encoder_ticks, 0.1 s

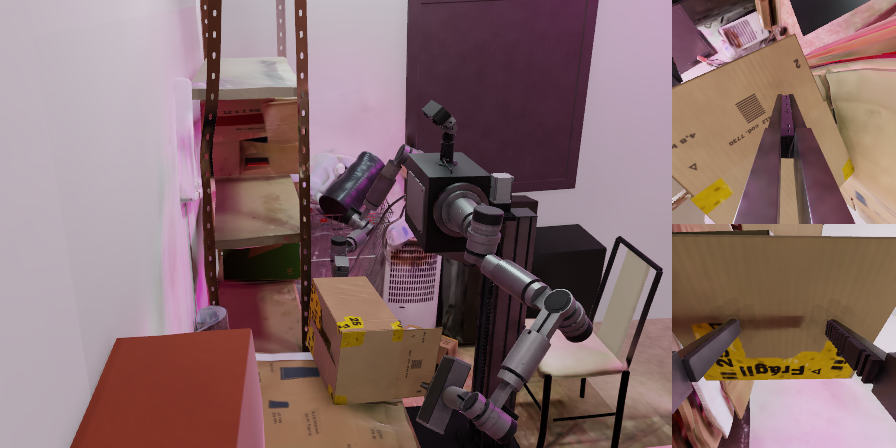R joints -62 81 28 -86 -65 -27 -1, 331 142 183, 7 100 1, -9 0 100, 70. L joints -6 -17 46 -76 29 -92 78, 172 521 147, 7 -89 -46, 48 44 -76, 0. Camera 527 1773 1033, -10 -93 -34, -99 11 0
1340,2971,2372,1069,1307,1737,2035,70,1976,1860,2576,1186,2376,999,2932,0

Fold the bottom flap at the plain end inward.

1340,2971,2372,1069,1307,1737,2035,71,1999,1740,2622,1115,2297,1050,2838,0
